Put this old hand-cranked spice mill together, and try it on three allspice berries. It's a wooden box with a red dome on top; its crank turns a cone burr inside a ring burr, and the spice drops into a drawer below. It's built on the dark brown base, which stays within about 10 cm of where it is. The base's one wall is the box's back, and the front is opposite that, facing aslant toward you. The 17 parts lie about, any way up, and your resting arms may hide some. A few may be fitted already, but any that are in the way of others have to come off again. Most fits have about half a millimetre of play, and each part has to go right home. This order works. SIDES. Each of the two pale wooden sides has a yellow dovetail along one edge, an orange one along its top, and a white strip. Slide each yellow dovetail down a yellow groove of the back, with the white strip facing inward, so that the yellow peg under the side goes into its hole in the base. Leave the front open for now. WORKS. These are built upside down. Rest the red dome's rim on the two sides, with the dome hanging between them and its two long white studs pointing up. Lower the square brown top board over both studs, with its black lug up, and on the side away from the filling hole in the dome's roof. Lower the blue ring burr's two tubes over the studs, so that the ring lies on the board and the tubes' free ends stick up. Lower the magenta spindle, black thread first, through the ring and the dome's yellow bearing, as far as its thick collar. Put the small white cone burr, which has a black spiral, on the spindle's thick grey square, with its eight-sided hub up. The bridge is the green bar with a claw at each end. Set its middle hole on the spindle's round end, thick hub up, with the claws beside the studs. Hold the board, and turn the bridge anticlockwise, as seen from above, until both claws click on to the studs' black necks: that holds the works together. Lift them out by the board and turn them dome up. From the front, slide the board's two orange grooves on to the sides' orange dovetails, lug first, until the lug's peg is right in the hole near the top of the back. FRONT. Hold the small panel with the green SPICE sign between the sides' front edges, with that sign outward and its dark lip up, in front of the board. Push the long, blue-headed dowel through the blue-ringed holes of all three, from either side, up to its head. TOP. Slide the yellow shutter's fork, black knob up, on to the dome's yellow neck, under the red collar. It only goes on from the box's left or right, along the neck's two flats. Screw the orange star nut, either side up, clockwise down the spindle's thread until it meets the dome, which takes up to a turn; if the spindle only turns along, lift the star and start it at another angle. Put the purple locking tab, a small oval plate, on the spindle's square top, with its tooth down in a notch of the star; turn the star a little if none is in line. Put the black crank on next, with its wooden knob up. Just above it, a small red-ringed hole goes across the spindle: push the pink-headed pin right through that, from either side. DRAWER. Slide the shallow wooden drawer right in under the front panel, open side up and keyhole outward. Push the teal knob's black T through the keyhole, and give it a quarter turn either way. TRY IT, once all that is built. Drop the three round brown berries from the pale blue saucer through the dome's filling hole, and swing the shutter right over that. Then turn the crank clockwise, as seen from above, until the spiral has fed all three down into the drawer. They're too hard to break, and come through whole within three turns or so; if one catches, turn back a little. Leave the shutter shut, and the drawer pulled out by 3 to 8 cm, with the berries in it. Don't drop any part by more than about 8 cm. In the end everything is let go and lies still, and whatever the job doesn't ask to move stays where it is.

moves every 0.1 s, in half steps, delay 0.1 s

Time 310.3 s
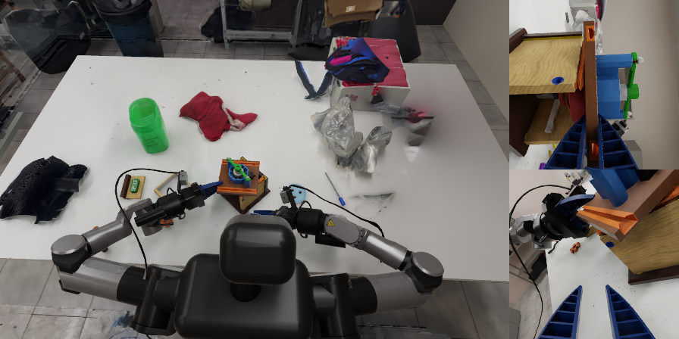C556 R501738362408527529540564566026e617707300 L473729389589500545500400500012e376698309

L500500500500500500489
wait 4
L494484494497500504490
L487470489498500508490
L475454475494500514490
L468442465491500521490
L468444461489502526490
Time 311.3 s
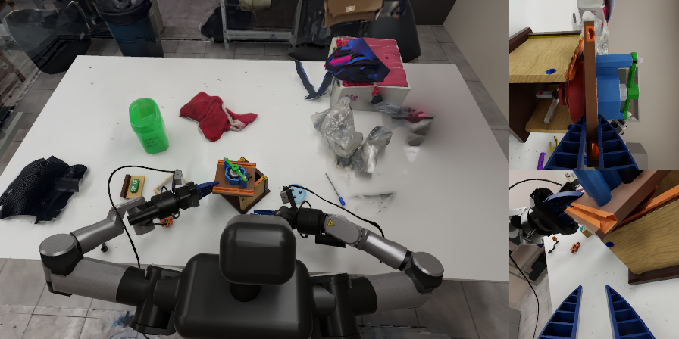C556 R501738362408527529540564566026e617707300 L469724385588510546508400505012e376685305

L470450461488502529490
L477458465486502530490
L482464466487502532490
L483468468487502532490
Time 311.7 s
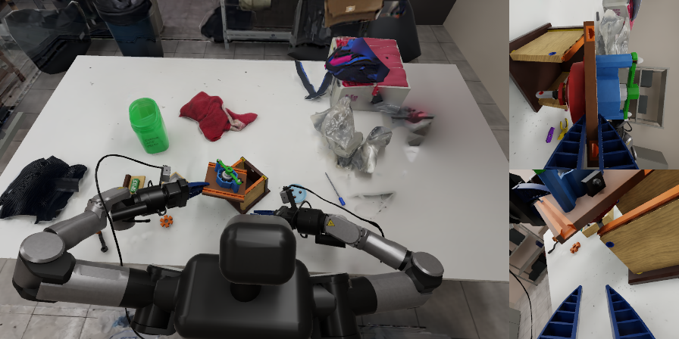C556 R501738362408527529540564566026e617707300 L463716379584530544526405515012e383659297

L483468468486504533490
L482470471486504533490
L479470473487502534490
L479472473486500533490e601440476
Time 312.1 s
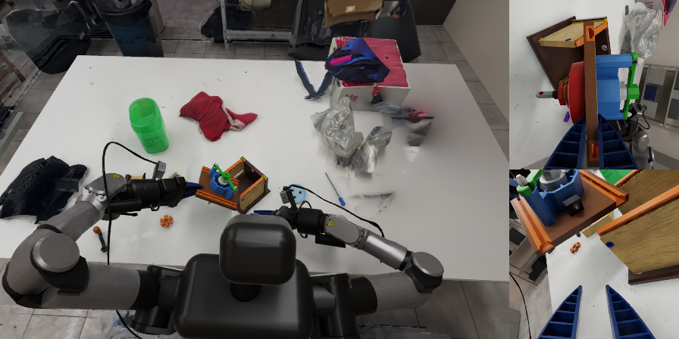C556 R501738362408527529540564566026e617707300 L458710372574556538550417526012e402639289

L479470473486502533490
L488482486509518529490
L499492498533536523490
L504496500548552522490e445526486
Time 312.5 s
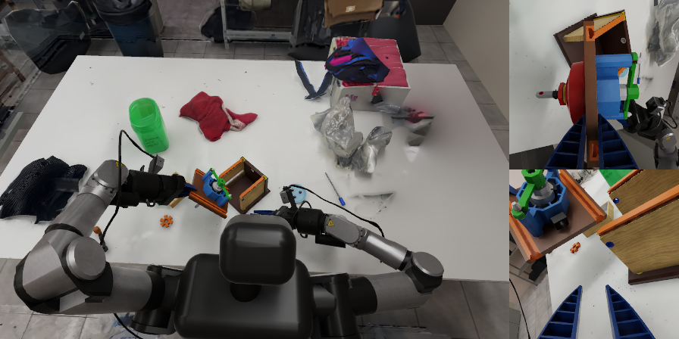C556 R501738362408527529540564566026e617707300 L454706368562571533569431521012e415631285

L506496499554564526490e436532486
L509492500562572528490
L505492502569576531490
L505492502570578533490
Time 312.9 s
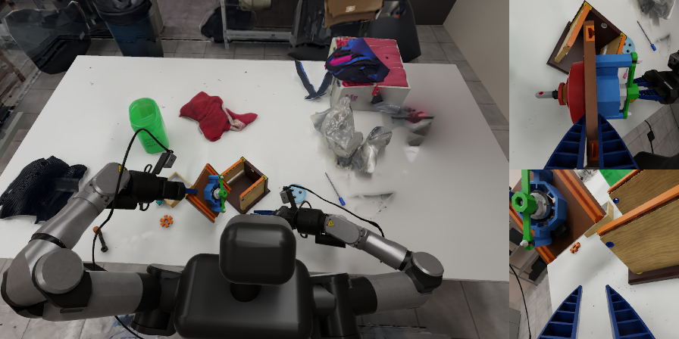C556 R501738362408527529540564566026e617707300 L454706368562571532577452458012e404637283

L508494498568578534490
L507492501570578533490
L507492501570578533490
L505494502569578531490
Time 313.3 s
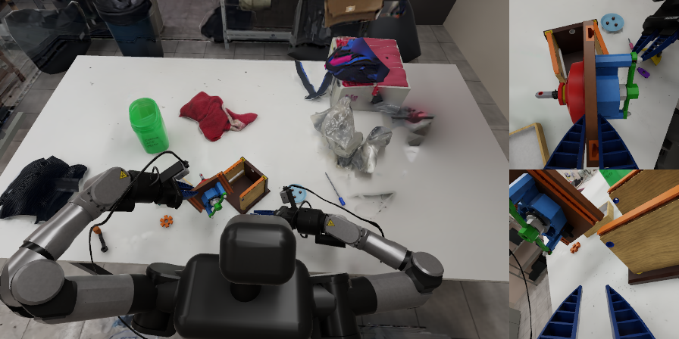C556 R501738362408527529540564566026e617707300 L454706368562571532542504409012e394646283

L506494499569578531490e453554509
L506494499567576532490
L506494499570578533490
L504494498564572532490
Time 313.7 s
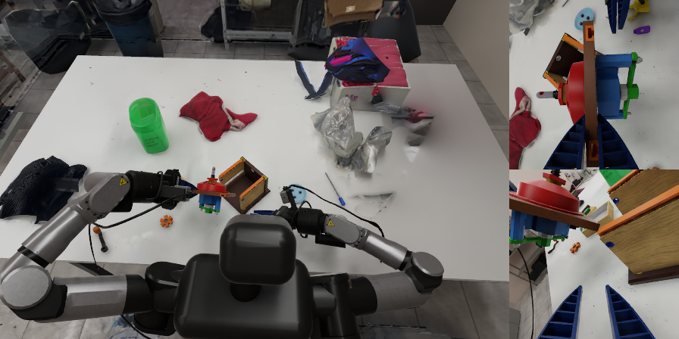C556 R501738362408527529540564566026e617707300 L455706368563571532480554418012e386655285

L504496498558566528490
L504496500545552521490
L504496500535540515490
L496504500523526501490
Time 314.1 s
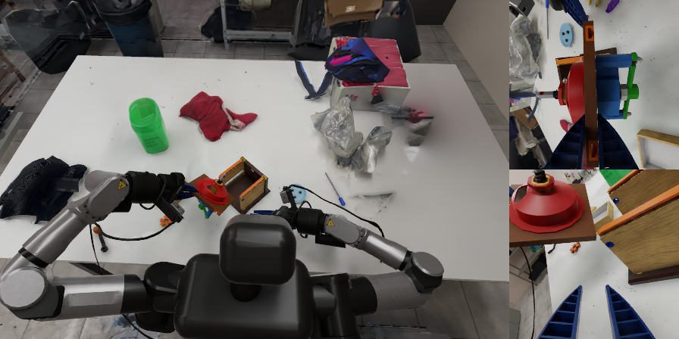C556 R501738362408527529540564566026e617707300 L455706368563571532440570461012e382660286

L491516500511514487490
L486522503505508479490
L489514501503506485490
L488514502503506485490
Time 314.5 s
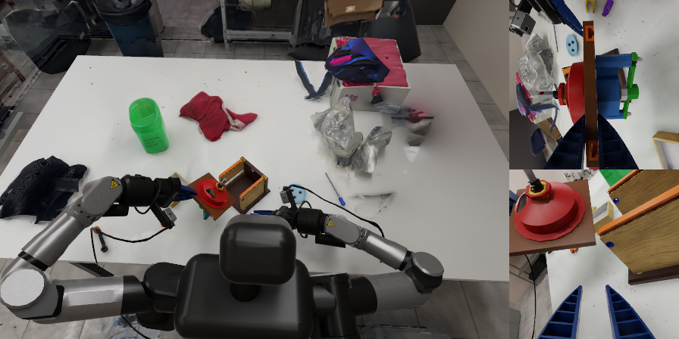C556 R501738362408527529540564566026e617707300 L453710367572563529442577475012e381663285

L490516503506510481490
L486522503505510479490
L491516500503508485490
L491516500503506485490
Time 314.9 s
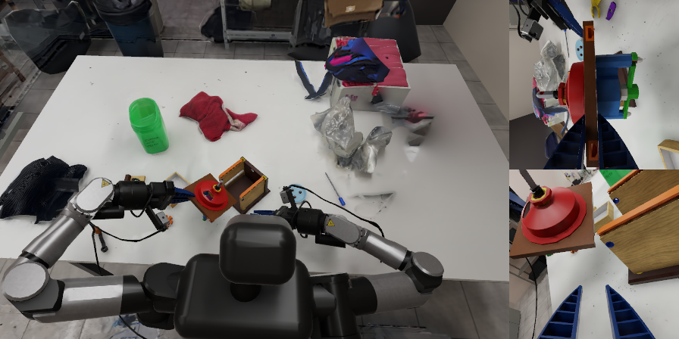C556 R501738362408527529540564566026e617707300 L451714368580553527450585482012e379666286

L492516498506510481490
L488522499505510479490
L491514500503508485490
L494516501502506483490
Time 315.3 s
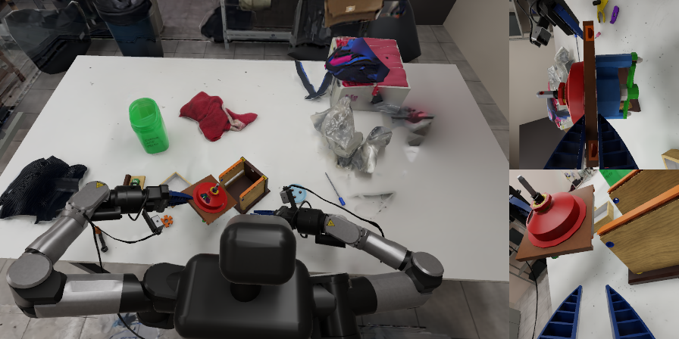C556 R501738362408527529540564566026e617707300 L448718367588542523459591489012e378669289

L498516501505506479490
L498522501503506480490
L498516501502506483490
L501514502501502486490
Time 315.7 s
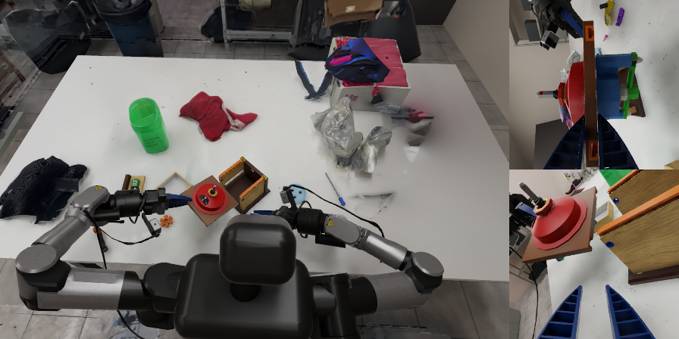C556 R501738362408527529540564566026e617707300 L447722368593531521470595494012e377672295

L503514501501500486490
L504512500501502484490
L505510502501502486490
L504508503502500487490
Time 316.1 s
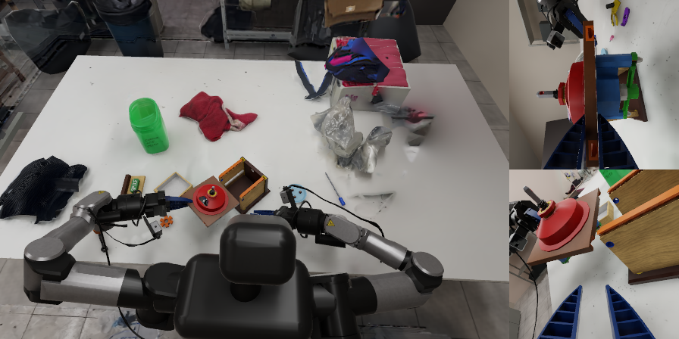C556 R501738362408527529540564566026e617707300 L448725368596521520479598496012e377675299

L503506501501500488490
L504504498500502491490
L504502500502502490490
L503502501502500490490
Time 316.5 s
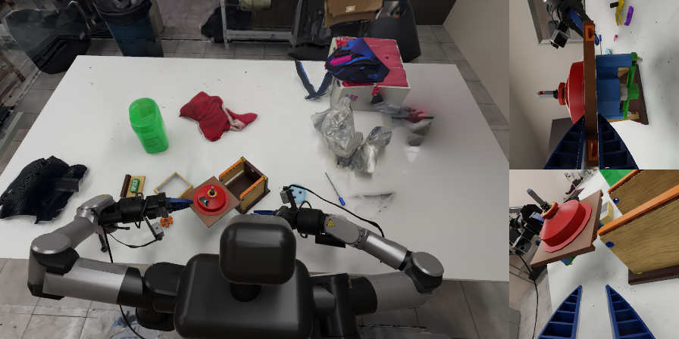C556 R501738362408527529540564566026e617707300 L448727369597515521485599497012e377677303

L503504501502500490490
L504502500502502490490
L504502500502502490490
L503502501502500492490
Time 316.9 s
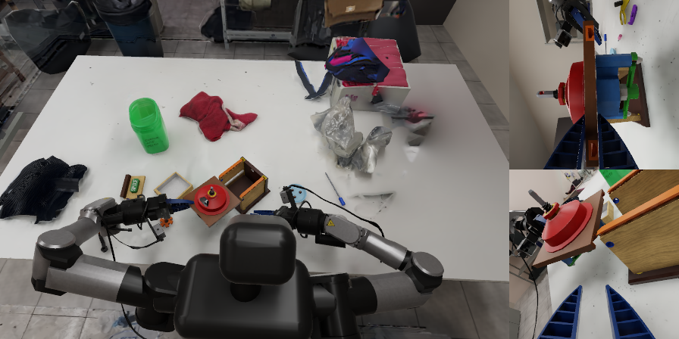C556 R501738362408527529540564566026e617707300 L448729369597510521490600498012e377680306

L503502501502500492490
L504500500502502490490
L504500500502502490490
L503502501502500490490
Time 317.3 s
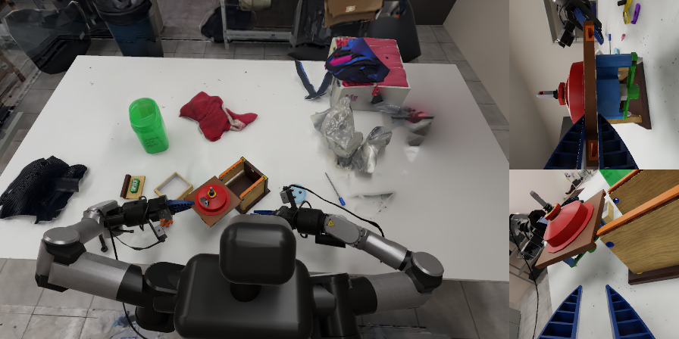C556 R501738362408527529540564566026e617707300 L449731370598505521495600499012e377682308

L503502501502500490490
L502500499501500493490
L502494499
L502492499
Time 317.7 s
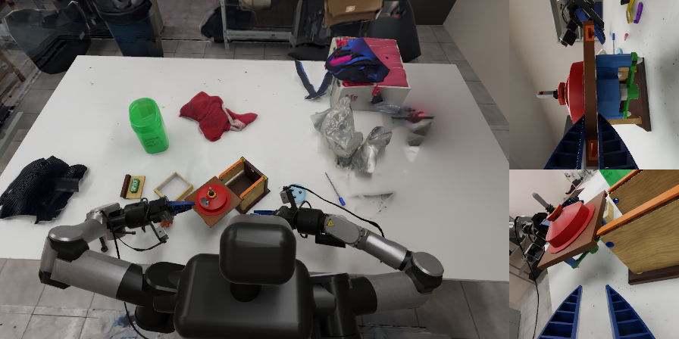C556 R501738362408527529540564566026e617707300 L449732370598501521499600500012e377684310

L502492499
L502492499
L502494499
L502496499
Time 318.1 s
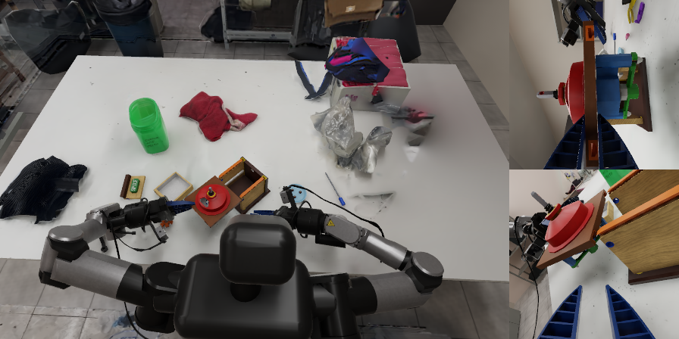C556 R501738362408527529540564566026e617707300 L449732370598501521499600500012e377684310

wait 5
L502498504
L506498506
L506500506
L504500507
L504500507
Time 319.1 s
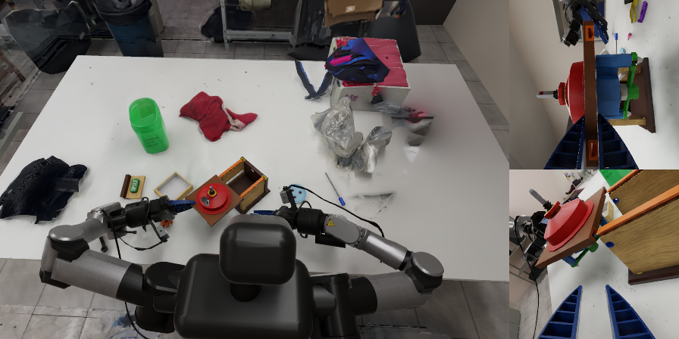C556 R501738362408527529540564566026e617707300 L450731370598500521500600500012e377685311

L504500507
L503502505
L504502507
L503502505
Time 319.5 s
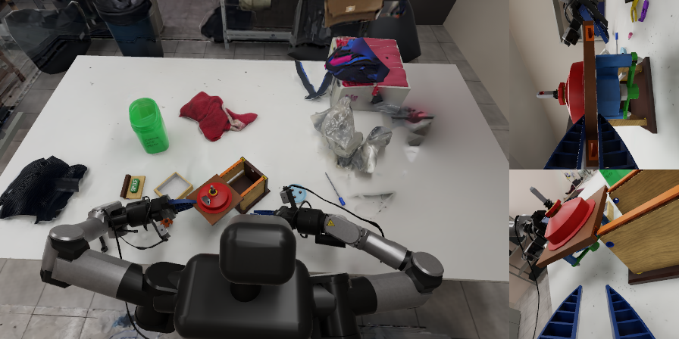C556 R501738362408527529540564566026e617707300 L450731371598500521500600500012e377685311

L500502504
L500504504
L500504504
L500504504e498512496
L501504506e498512496
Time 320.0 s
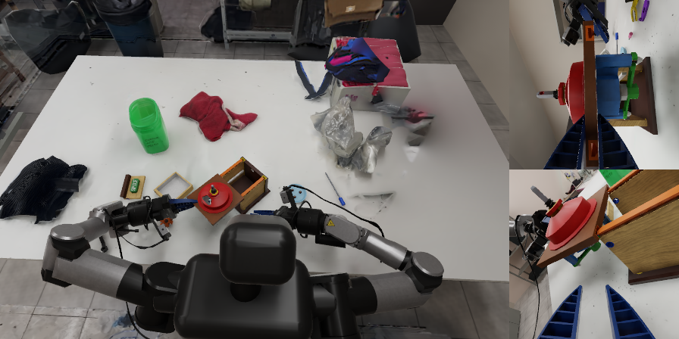C556 R501738362408527529540564566026e617707300 L451731372598499520501600500012e377685311

L502504504
L502504504
L502504504
L503504505
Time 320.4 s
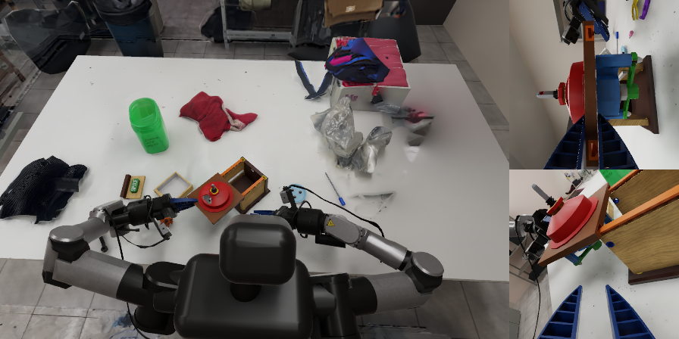C556 R501738362408527529540564566026e617707300 L451731372598499521501600500012e377686311

L506504506
L500500500
L500500500
hold
hold
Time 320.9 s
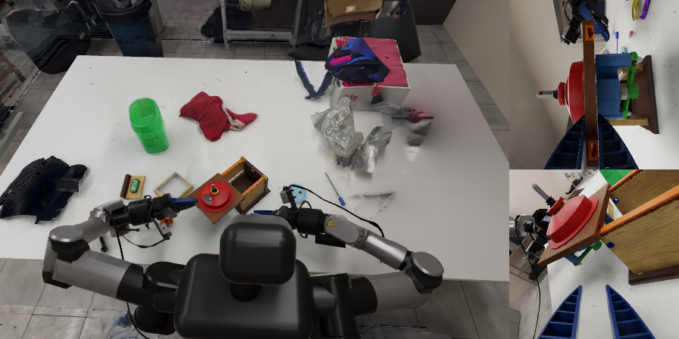C556 R501738362408527529540564566026e617707300 L452731372598500521500600500012e377686311

hold
L497502499
L495502496
L494502494
L494502492
L491502491
L491502491
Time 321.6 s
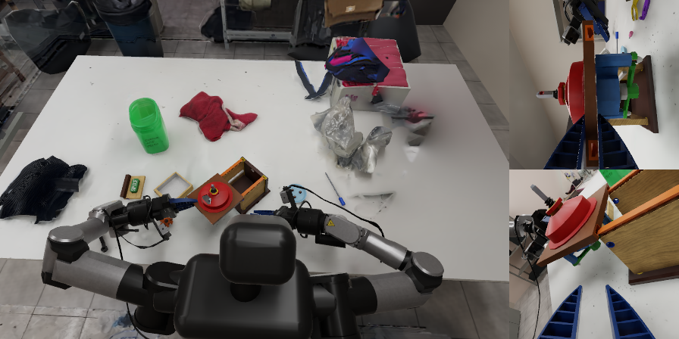C556 R501738362408527529540564566026e617707300 L451731372598500521500600500012e377686310

L492504493
L495504496
L498504496
L497504499
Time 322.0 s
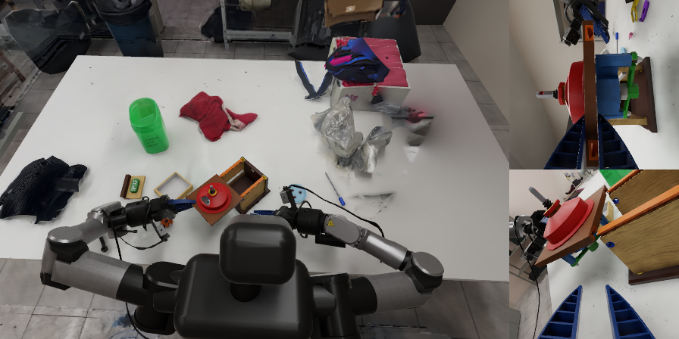C556 R501738362408527529540564566026e617707300 L450731371598500521500600500012e377686310

L497504499
L497504499
L499502498
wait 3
L501500502
L505500504502498499490
L505500504
L506500503
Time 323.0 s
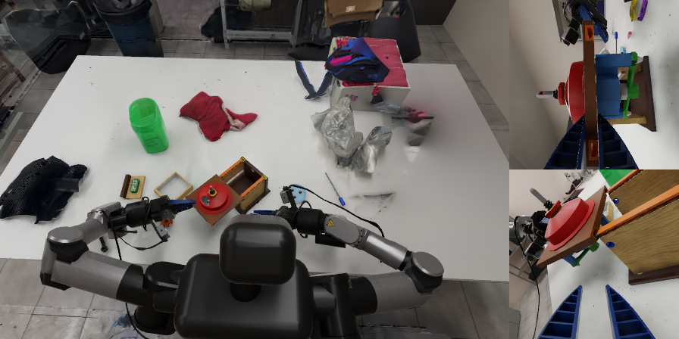C556 R501738362408527529540564566026e617707300 L450731371598500521500600501012e377686310

L506502503
L506500503
L505500504
L505500504
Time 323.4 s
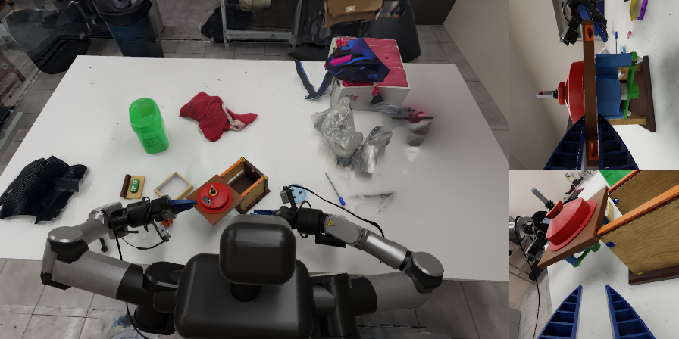C556 R501738362408527529540564566026e617707300 L450731371598500522500600501012e377686310

L505500504
L503500505
L503498505
L504498507
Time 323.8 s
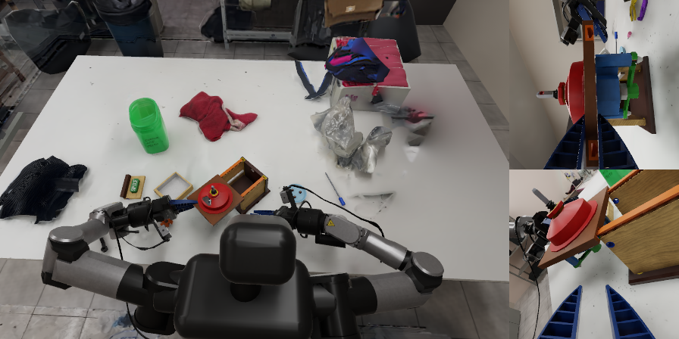C556 R501738362408527529540564566026e617707300 L451732371598500521500600501012e377686310

L506498506
L506498506
L506498506
L506498508e498512496
L507498510e498512496
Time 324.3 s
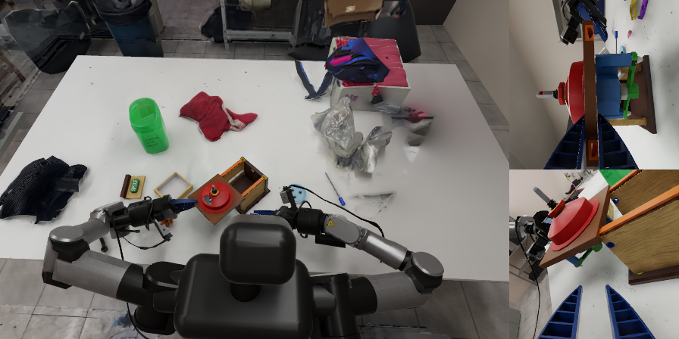C556 R501738362408527529540564566026e617707300 L452732372598500522500600501012e377687311

L507498510
L509500509
L508500507
L507498510
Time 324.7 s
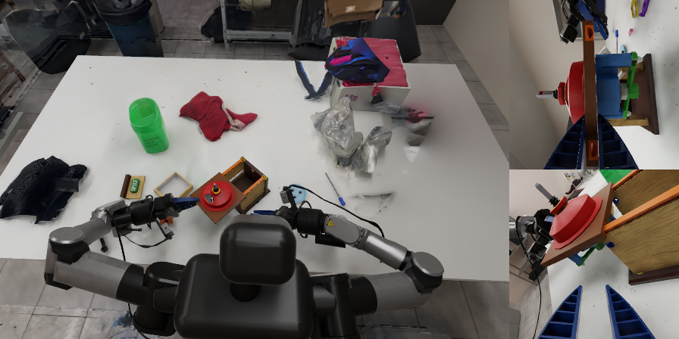C556 R501738362408527529540564566026e617707300 L453732373598499522500600501012e377688311

L507498510
L509500509
L509500509
L509498509
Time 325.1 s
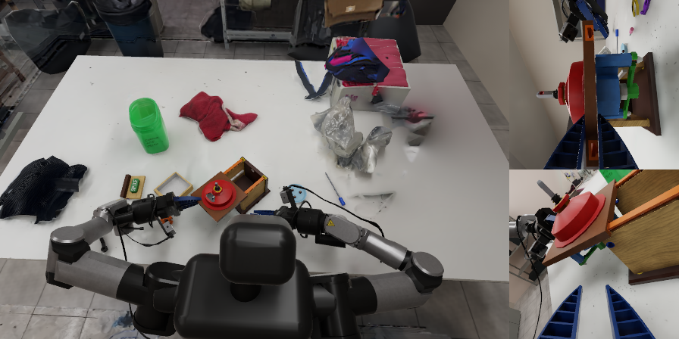C556 R501738362408527529540564566026e617707300 L454731374598499522501600501012e377689311

L507498510
L507498510
L506500506
L504500503
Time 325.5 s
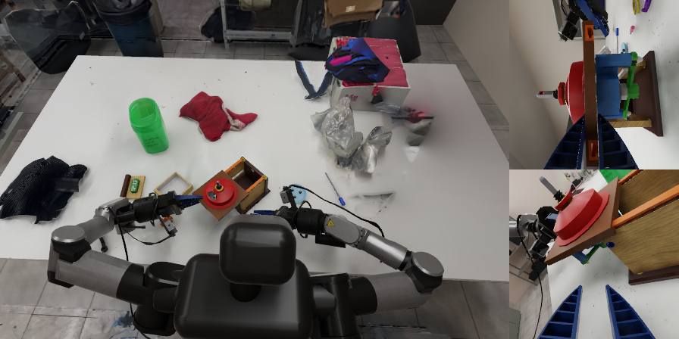C556 R501738362408527529540564566026e617707300 L455731376598499522500600501012e377689312

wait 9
L506498506
L511498512
L515500515
L514500513
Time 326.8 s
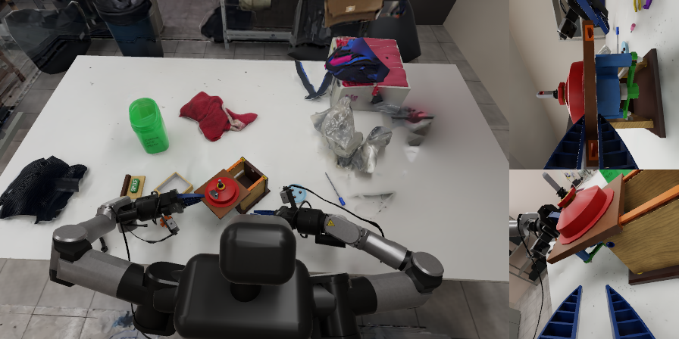C556 R501738362408527529540564566026e617707300 L457731378598499522500600501012e378690313

L514498513
L514498513
L514498513
L514498513
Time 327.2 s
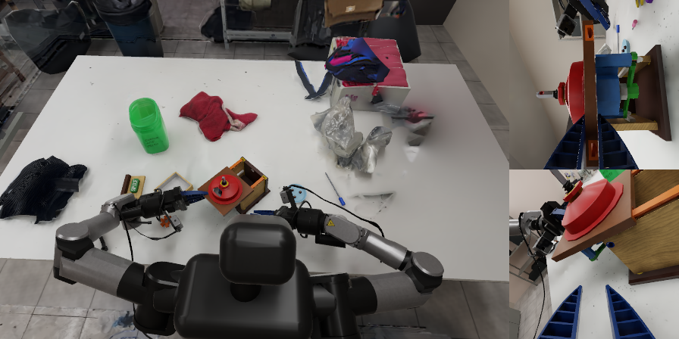C556 R501738362408527529540564566026e617707300 L460731380598499522500600501012e378691315

L515500515
L515500515e502518504
L514498513e501518502
L512498514
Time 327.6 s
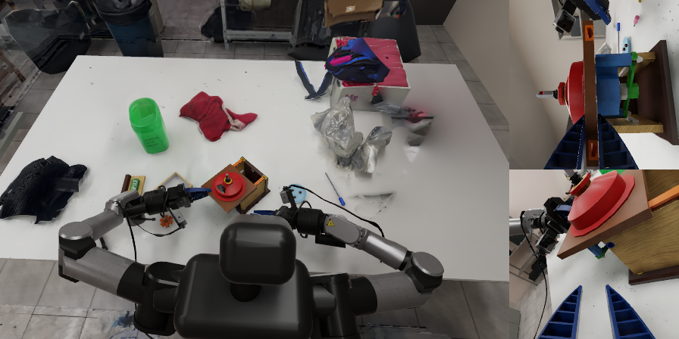C556 R501738362408527529540564566026e617707300 L463731383598500522500600501012e379694317

L514500513
L514498513
L514498513
L514498513
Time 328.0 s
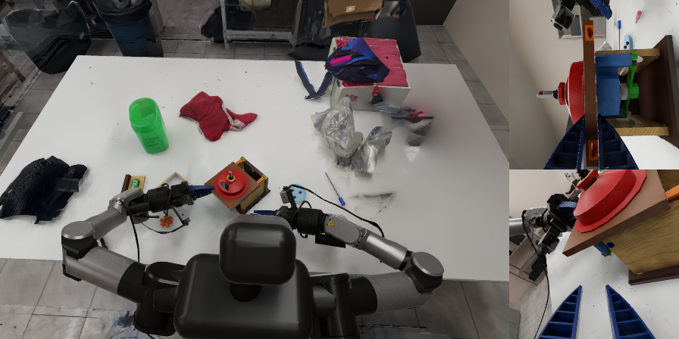C556 R501738362408527529540564566026e617707300 L466731386598499522500600501012e380696319

L509500509
L506500508
L507498510
L509498509
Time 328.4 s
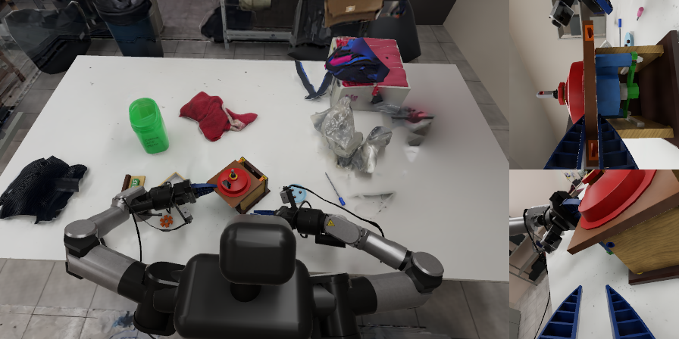C556 R501738362408527529540564566026e617707300 L468731388598499522500600501012e380697320

L508498507
L508498507
L506500508
L506500508
